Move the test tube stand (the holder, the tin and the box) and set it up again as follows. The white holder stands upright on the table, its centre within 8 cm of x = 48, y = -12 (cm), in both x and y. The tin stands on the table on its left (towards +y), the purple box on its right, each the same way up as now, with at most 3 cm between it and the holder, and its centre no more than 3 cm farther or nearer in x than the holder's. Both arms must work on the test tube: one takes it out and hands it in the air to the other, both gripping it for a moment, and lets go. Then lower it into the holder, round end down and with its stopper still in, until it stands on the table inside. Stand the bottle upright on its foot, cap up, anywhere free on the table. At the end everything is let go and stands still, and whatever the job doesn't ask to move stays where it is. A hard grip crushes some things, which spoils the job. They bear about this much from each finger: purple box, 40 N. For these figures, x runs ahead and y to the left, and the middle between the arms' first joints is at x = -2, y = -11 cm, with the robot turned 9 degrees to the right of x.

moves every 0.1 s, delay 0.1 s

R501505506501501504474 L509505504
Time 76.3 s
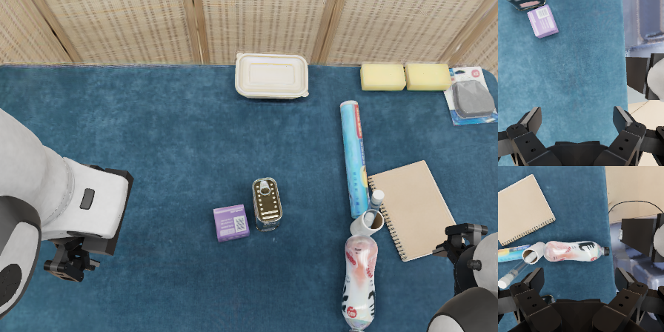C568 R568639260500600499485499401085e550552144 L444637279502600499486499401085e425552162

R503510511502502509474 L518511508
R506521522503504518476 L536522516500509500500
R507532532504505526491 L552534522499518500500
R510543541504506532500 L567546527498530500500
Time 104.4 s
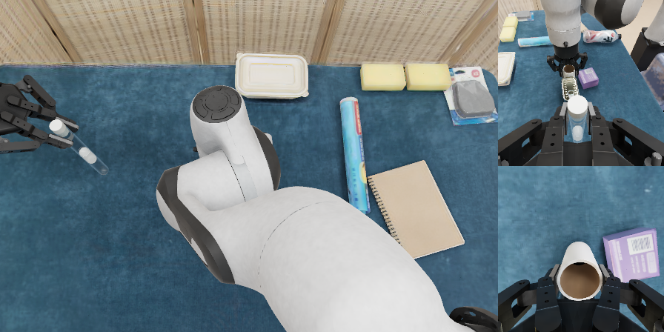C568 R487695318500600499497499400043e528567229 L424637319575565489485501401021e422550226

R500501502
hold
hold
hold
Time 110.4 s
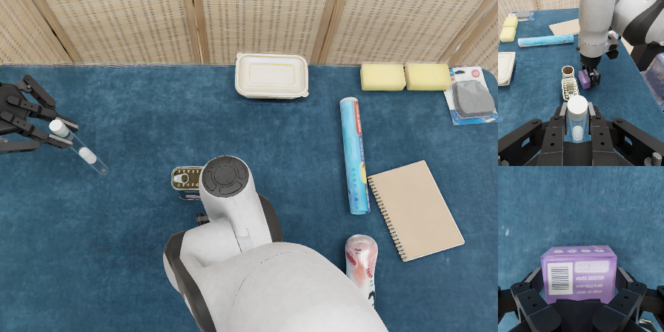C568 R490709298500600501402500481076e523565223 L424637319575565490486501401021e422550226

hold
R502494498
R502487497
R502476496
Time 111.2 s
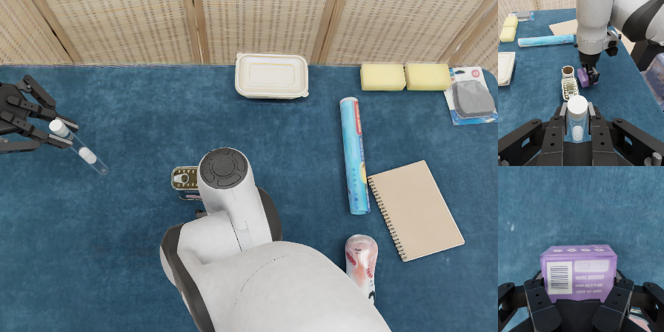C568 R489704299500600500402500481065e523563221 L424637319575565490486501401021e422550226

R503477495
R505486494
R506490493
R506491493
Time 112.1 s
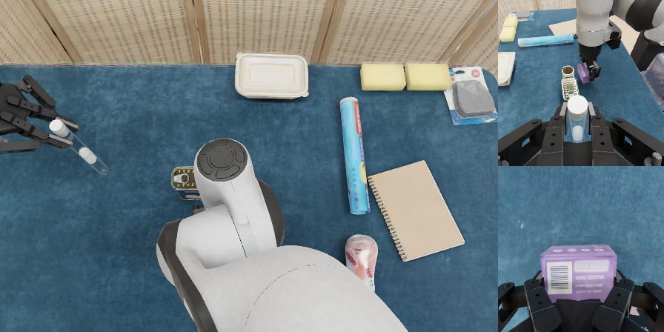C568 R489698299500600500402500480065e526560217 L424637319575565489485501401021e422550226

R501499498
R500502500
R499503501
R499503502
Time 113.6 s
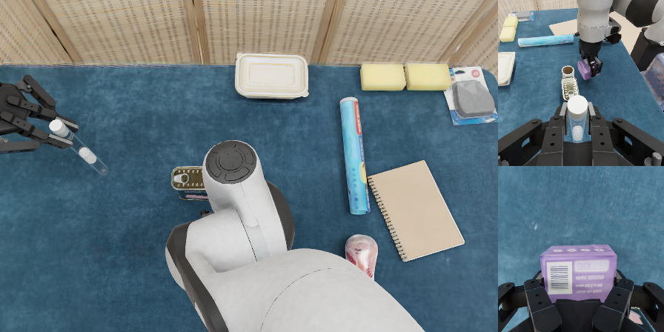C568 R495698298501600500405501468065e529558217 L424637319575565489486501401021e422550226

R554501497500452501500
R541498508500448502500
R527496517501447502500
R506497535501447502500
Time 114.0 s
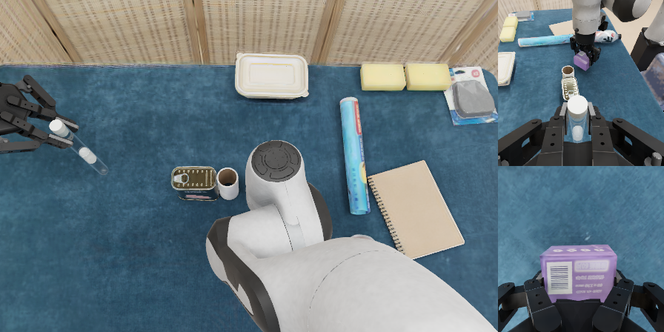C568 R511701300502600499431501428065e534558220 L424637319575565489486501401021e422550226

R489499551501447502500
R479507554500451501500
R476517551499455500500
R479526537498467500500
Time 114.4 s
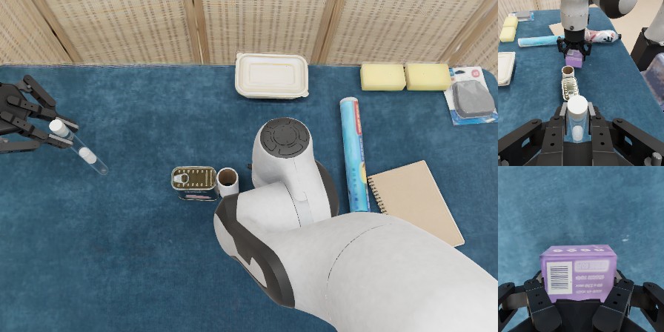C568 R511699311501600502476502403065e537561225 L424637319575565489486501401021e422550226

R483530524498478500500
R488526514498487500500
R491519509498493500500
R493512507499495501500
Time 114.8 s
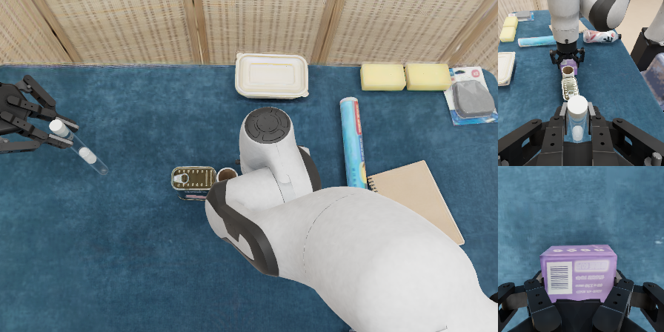C568 R506706318501600501497501400065e535568233 L424637319575565489486501401021e422550226

R494507506500496501500
R495505506500496501500
R496504506500497501500
R496503506500497501500
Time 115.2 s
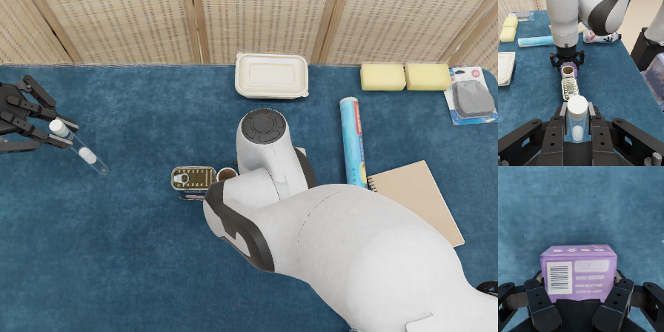C568 R505709318501600500498500400065e534570234 L424637319575565489486501401021e422550226

R496503506500497501500
R497503505500497501500
R497503505500497501500
R497503505500497501500
R497502505
R498502503
R499501502
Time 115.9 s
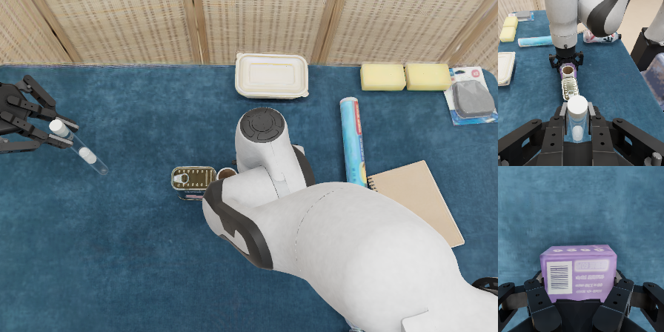C568 R504709319501600501500501400065e534570235 L424637319575565489486501401021e422550226

hold
hold
hold
hold
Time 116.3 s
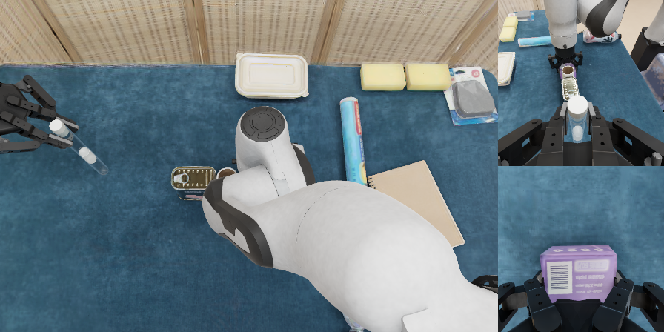C568 R504709319501600501501501400065e534571235 L424637319575565489486501401021e422550226

R500501499500500500520 L511500500
R499501499500500500520 L521499500
R500490498500500500519 L542499500
R500479497500500500507 L559498499500500499490
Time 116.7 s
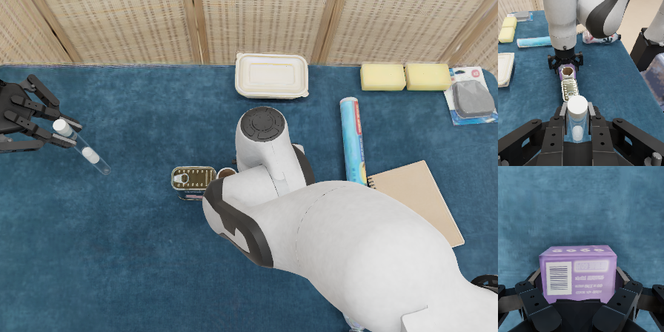C568 R504710319501600500501500400081e534570235 L427637319575565489485500401021e423549225

R503457493499510503500 L577496497
R506437487498519505500 L587495496501499497490
R519422473497532507500 L591495494501498497490
R531416459496541509500 L590495493501498497490
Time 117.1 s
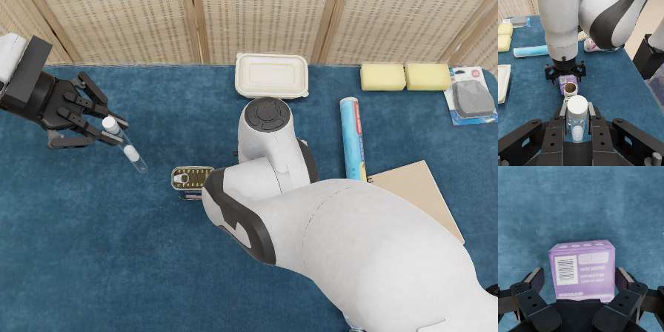C568 R504702321498600500491500400085e536567232 L448637320575565487483500402021e427548222

R547428441495547510500 L585496493501498497490
R559442429495550511500 L581496494501498497490
R567460421495549510500 L567501495501498497490
R570473417495548510500 L554505496500498497490
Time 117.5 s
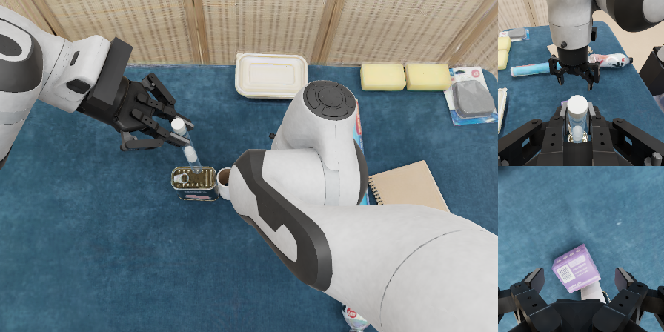C568 R516682312487599500450493414085e544554216 L475636319576564487482501402021e431547218

R569484416496545510500 L533511497500498497490
R567490418497543509500 L516516498500497498490
R565495419497543510500 L505514500500497498490
R563498421497544510500 L502511501500498498490
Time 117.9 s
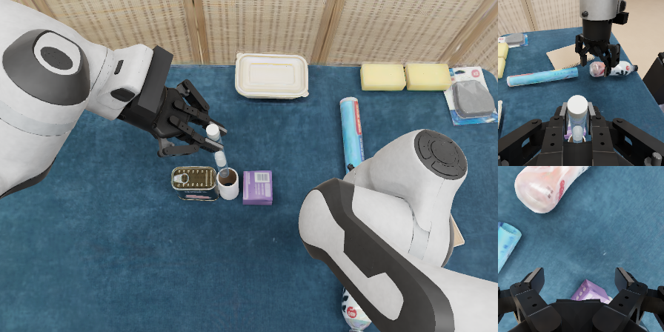C568 R539679292478598502419483444085e553547198 L486639318577563487483501402021e433547218

R559503424498546511500 L502506502
R554508427498547511500 L503504503
R541513438499542510500 L503504504
R528517448499538509500 L503504504
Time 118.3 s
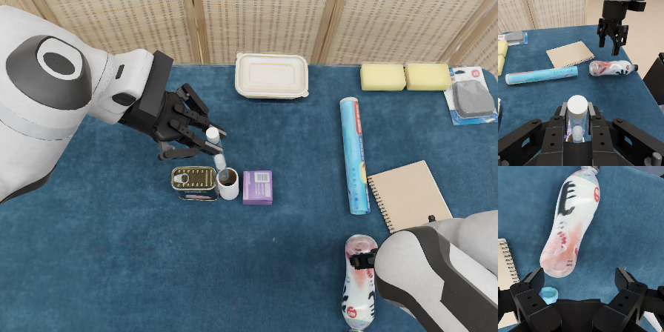C568 R560681274472596509405473485085e559544183 L486640318577563487483501401021e433547218

R509518466499527507500 L502504503
R496517479499519505500 L501504502
R489511488499511503500 L500502501
R488507492500506502500e498500500
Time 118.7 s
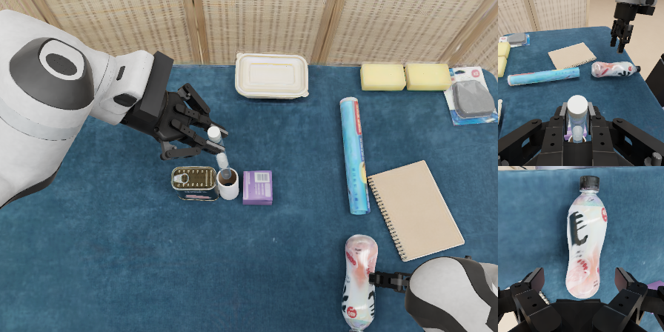C568 R567686265469594517406468510085e561544179 L486641319578562488484501401021e433547219

R491506492499504501500
R493506491499503501500
R496507491
R497507490
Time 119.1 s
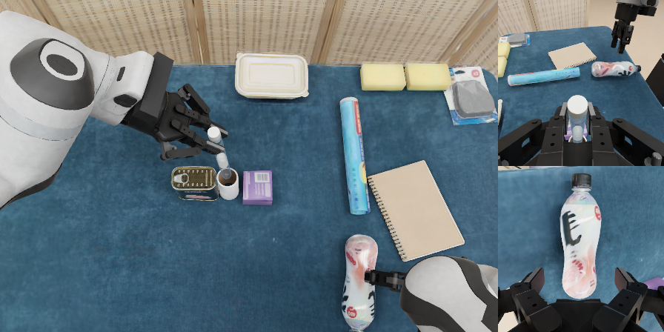C568 R565686265469593518407466513085e561544179 L486641319578562488484502401021e433547219

R497506491
R497504494
R498501497
hold
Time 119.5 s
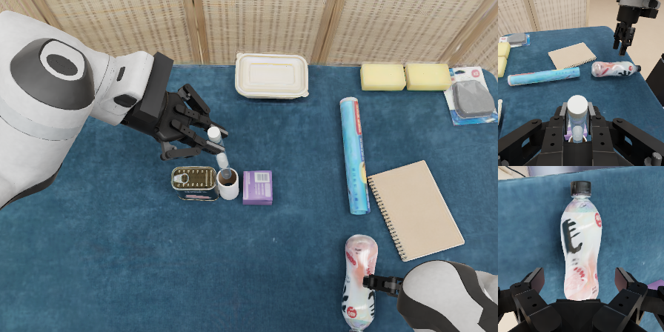C568 R565688263469593517407466515085e561544179 L486641319578562488484502401021e433547219

R499498501
R499498501
R499498501
R499498501
R499498501
R499498501
R499498501
R500498501
R500498501
R500498501
R500498501
R500498501
R497507505 L501506500
R494516509 L502513501
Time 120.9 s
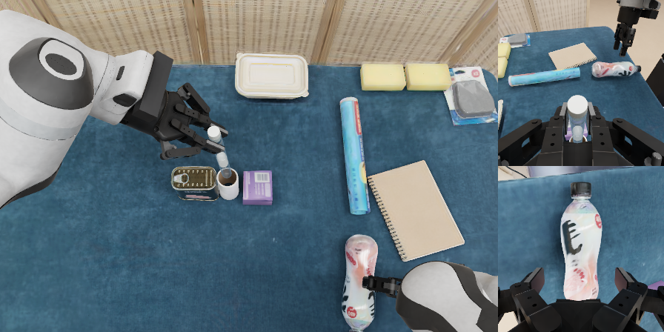C568 R565688263469593517407466514085e561544180 L486641319578562488484502401021e433547219

R489531511 L502519501
R489546510 L502525501
R493551509495499497500 L502534501
R499551508494499496500 L503540502
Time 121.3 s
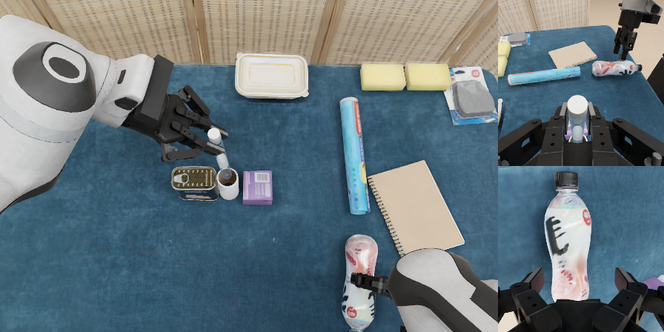C568 R559692265466591522408462513085e559545186 L486643319578562489484502401021e433547220

R502544507495499496500 L503544502
R502538505496499497500 L503546502
R503527503497499497500 L503545502
R502518503497499498500 L503544502
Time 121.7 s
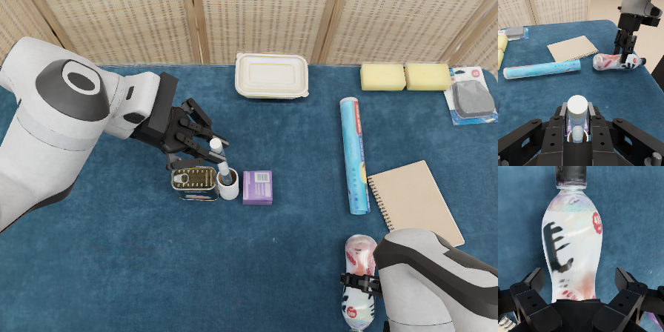C568 R558702266467592520408464514085e555547202 L486654319578562489484502401021e435549225

R502512503 L502537501
R502508504 L502531500
R502508503498500499460 L502524500
R502508503498500499460 L502520500
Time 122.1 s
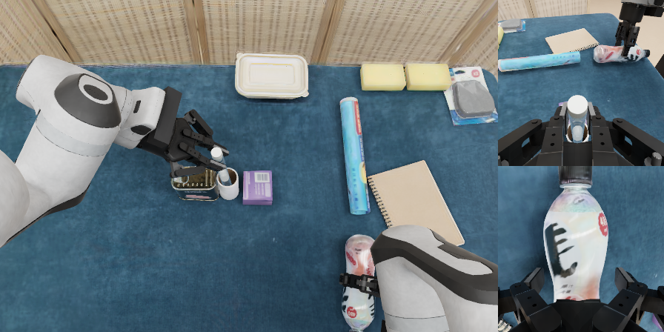C568 R558704266468593519407465514084e554548205 L486663319578562489484502401021e436551230

R502508502498500499460 L502516500
R501507501498500499460 L502514500
R500505500498500499460e498502506 L503512500
R500505499498500499460 L503510500
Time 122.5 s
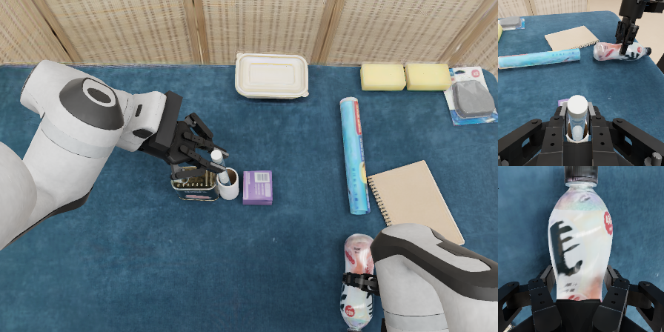C568 R558705266468593519407465514058e554549206 L485665319578562489484502401021e437552232

R500497498498500499460 L503510500
R500490497 L503509500
R501477495 L503509500
R500464494 L502508499
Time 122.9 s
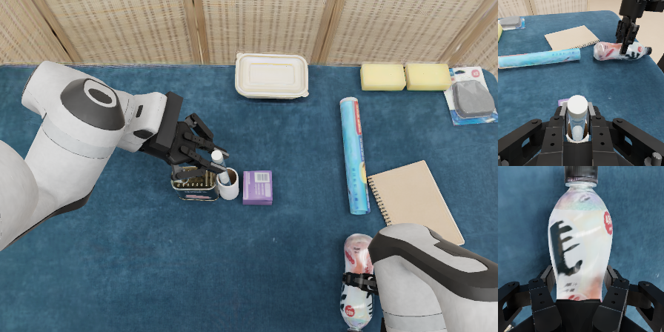C568 R558704267469593517407466513058e554548205 L486666319578562489484502401021e437552232

R500458497 L501506500
R499454499503502502490 L499503500
R499461498505502503490 L498500501
R499470495504502503490 L498498501
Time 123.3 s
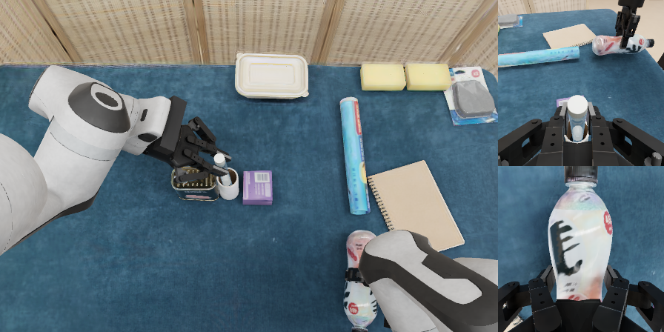C568 R559698268471595514406469514058e556547199 L486669318578562488484502401021e437553234

R498479492503502503490 L499498501
R498485492501501503490 L500498500
R498487493 L501498500
R498487495 L501498500
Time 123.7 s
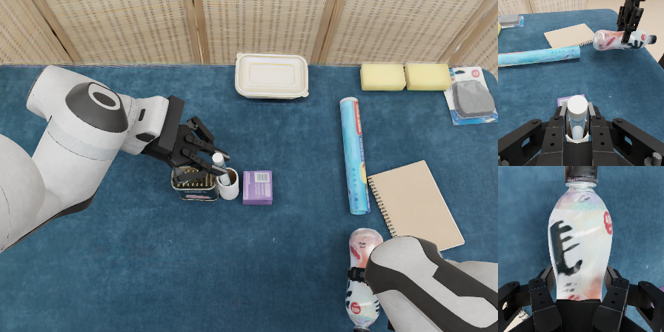C568 R559695267470594516406468514058e558545193 L486669319578562489484502401021e437553234

R498486497 L501498500
R498486500503500502490 L500498500
R498487503503500501490 L500498500
R498490504503500501490 L500498500
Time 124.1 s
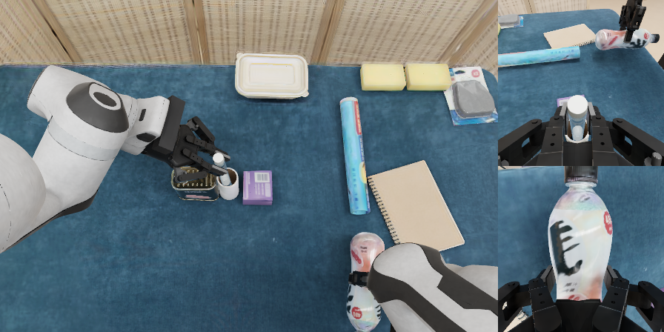C568 R559694265469594516407467515058e558545190 L486668319578562488484502401021e437553234

R498494503 L500498500
R500498502
hold
R501503501
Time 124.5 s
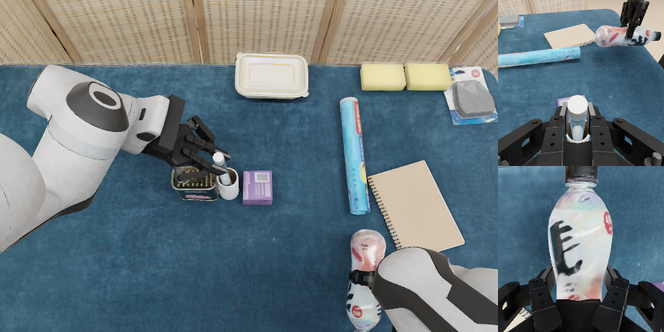C568 R558691266468593518407466514058e559545186 L486668319578562489484502401021e437553234

R501503501
R501503501
R501503501
R501503501
R501503501
R501503501
R501503501
R501503501
R501503501
R500502502
R500501502
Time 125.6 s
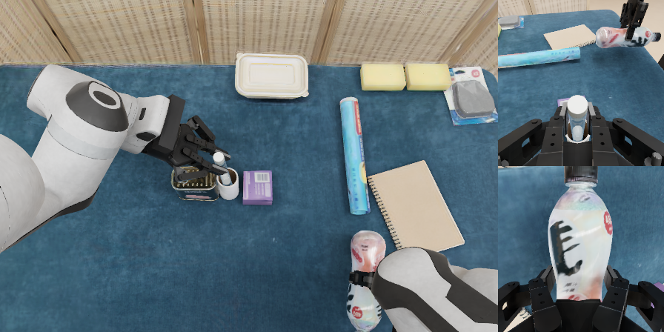C568 R558692266468593517407466515058e559545187 L486668319578561488484502401021e437553234

R500500503
R500499503
R500499503
R500500501
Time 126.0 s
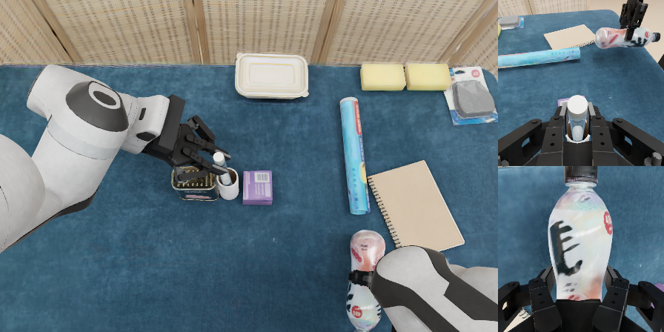C568 R558692266469593517407466514058e559545187 L486668319578561488484502401021e437553234

R501500500
hold
hold
R504499498496498498490 L499500499499500500539
R507498497493495496490 L500500499499500500539
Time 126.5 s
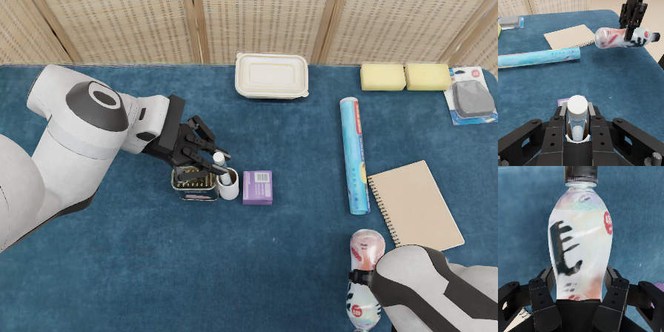C568 R558692266469594517407466514058e559545188 L486668319578561488484502401021e437553234

R512496495485492494490 L499500500500500500539
R516494494480490492490 L499501500500500500529
R521492493475488489490 L492495501500500500518
R524491493472486487490 L485489502500500500506
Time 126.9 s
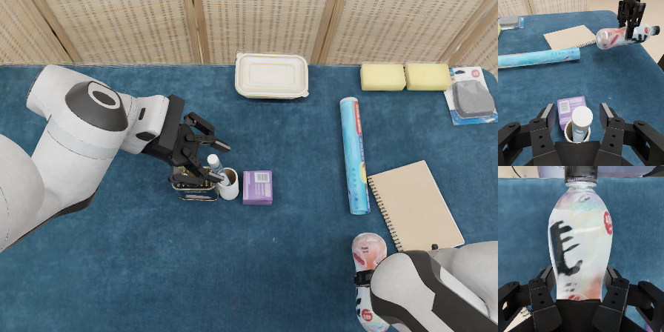C568 R562691264475597500403475506058e559545188 L486668319578561488484502401056e437553233

R525492493470485485490 L472475504
R525493494468484484490 L463464506
R525494494468483484490 L461454507
R526495494467483483490 L463449507
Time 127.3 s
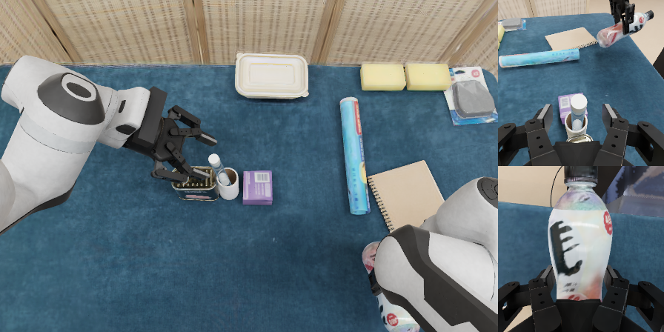C568 R570687261492595469401489493058e559546195 L478661319579561488484501401060e434551231

R526494494467483483490 L472457506
R525493494467483483490 L481466505
R526491494467482482490 L491482503
R528490493467482482490 L497494502
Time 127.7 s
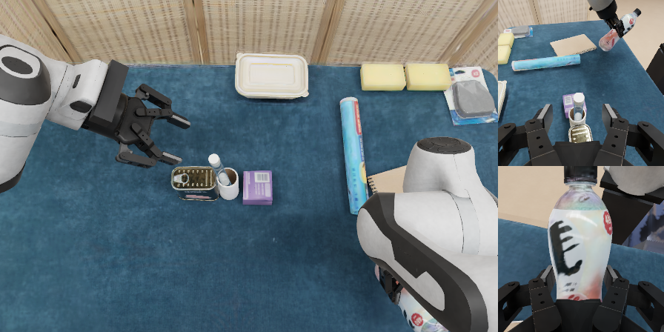C568 R578685258515579441403500475058e556551210 L469647321579560489485502401060e431549224

R527490493467481482490 L500502502
R527490493467481482490 L501504502
R523492494467481483490 L501504502
R520494495466481484490 L501504503
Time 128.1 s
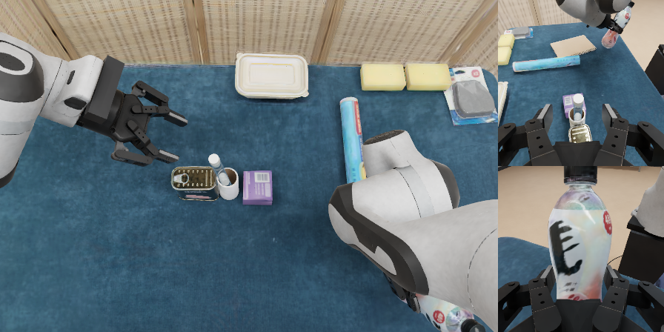C568 R587683256541553425411505455058e552559225 L468646321579560489485502401060e430548223

R514496497469482485490 L501503503
R511497498471484486490 L502503504
R507500500478488490490 L502503504
R505502500484492493490 L502503503
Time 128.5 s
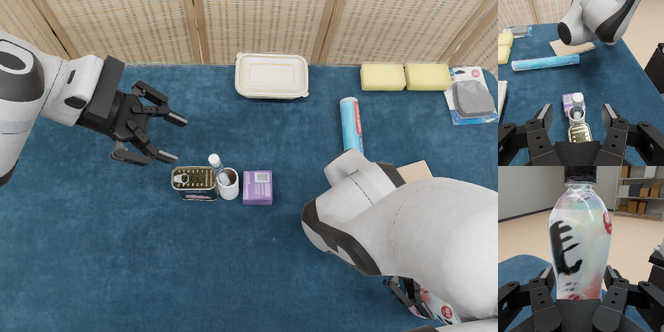C568 R591685254560524424421502439058e547569237 L468646321578561489484502401060e430548224

R503501501490496496490 L501502502
R502498500493498497490
R502498500496499498490
R501499499497499499490e506504504
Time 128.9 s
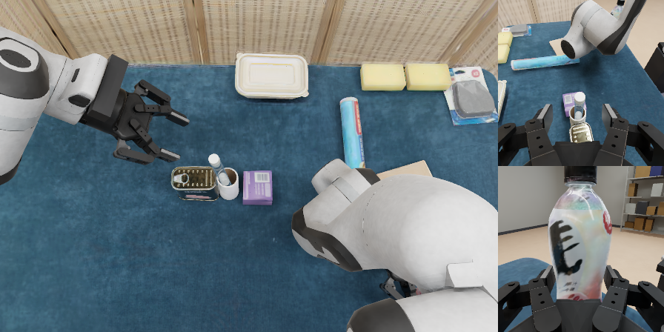C568 R592687255564515425424500435058e544576242 L469647322578561488484501401060e431549225

R501500499497499499490e506504504
R501501499497499499490
R501501499
R501501498
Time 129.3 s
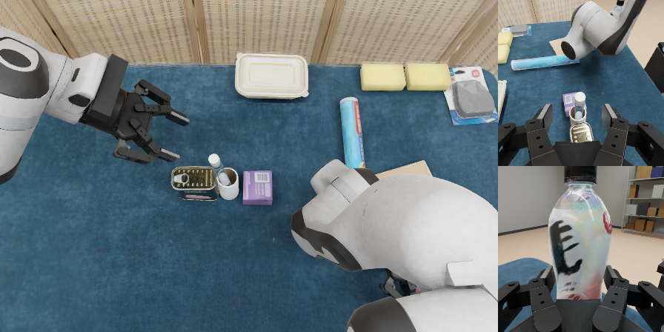C568 R592687255565515425424500435058e544576243 L469647322578561488484501401060e431549225

R502501498
R502501498
R502501498
R502501498
R501501498
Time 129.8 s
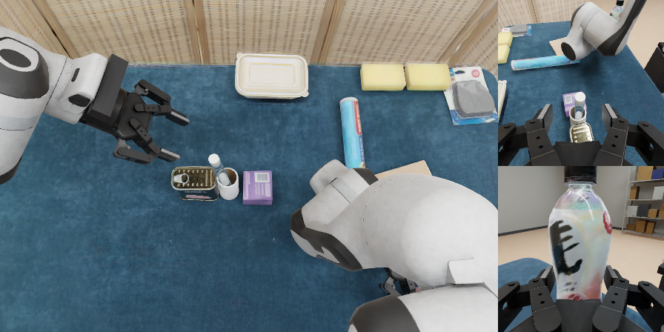C568 R592687255565514425425499434058e545576243 L469647322578561488484501401060e431549225

R501501498
R500501498
hold
hold
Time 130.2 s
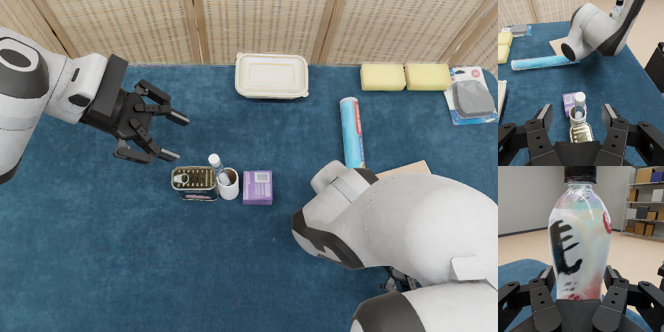C568 R593687255565512425424499434058e545577244 L469647322578561488484501401060e431549225

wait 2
R499500499501500500527
R499500499501500500527
R500500499501500500527
R499500499500500500521
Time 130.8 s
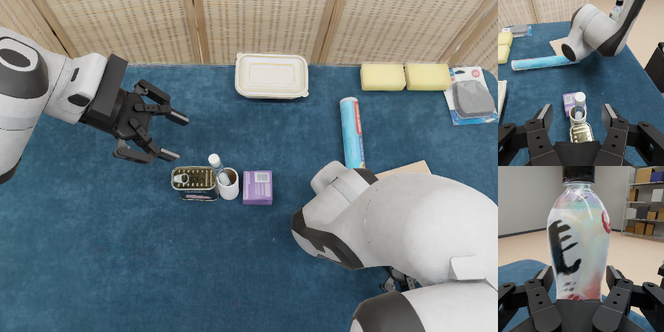C568 R593687255565512425424499435070e545577244 L469647322578561488484502401060e431549225

R494499505500500501509
R489497512
R479494524
R471490534
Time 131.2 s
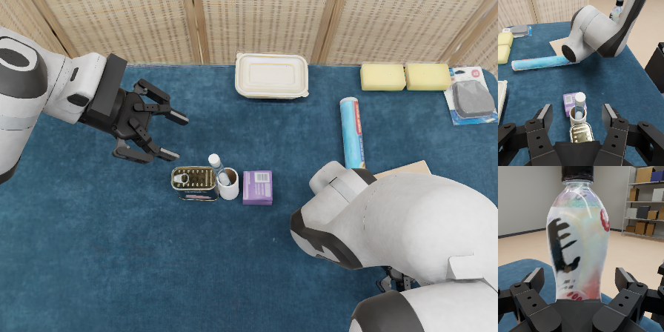C568 R592688256565513425425500434085e545577244 L468646322578561488484502401060e431549225

R467483537
R466478535
R472476526498503502500
R479477517498503503500
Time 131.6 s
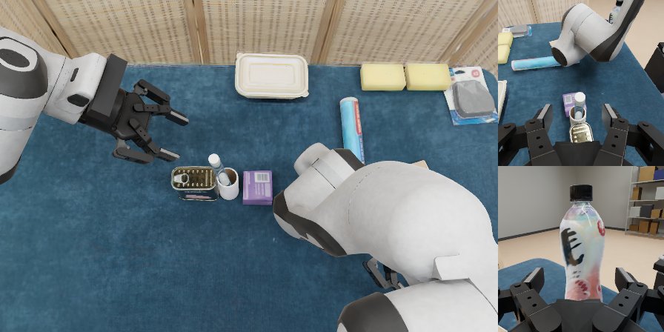C568 R585683265567512427426502432085e543579244 L469647322578561488484502401060e431549225

R486484509498504503500
R491490503498504504500
R492494500498504504500
R493495499498503504500
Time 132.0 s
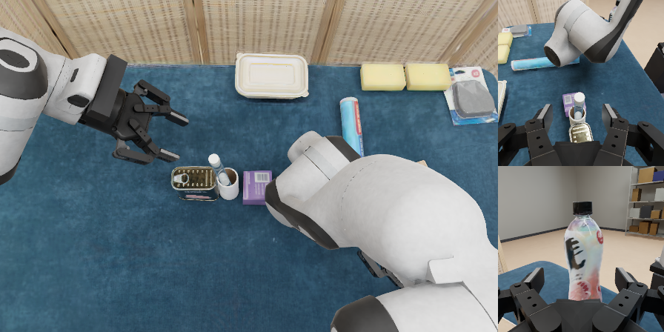C568 R582679269567512427426503433085e541579244 L469647321578561488484501401060e431549225

R493495499498503504500
R493495499498503504500
R494496500499503503500
R496496501
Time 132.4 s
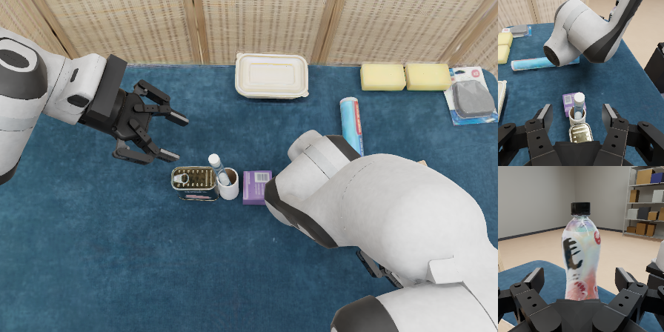C568 R581679268566512426425500434085e541579244 L469646321578561488484502401060e430549225

R498497501
R500498500
hold
hold
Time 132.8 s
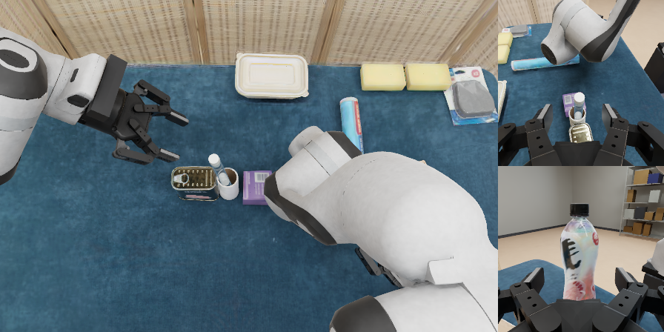C568 R580678269564513425424499435085e541579244 L469646321578561488484502401060e430549225

hold
hold
hold
hold
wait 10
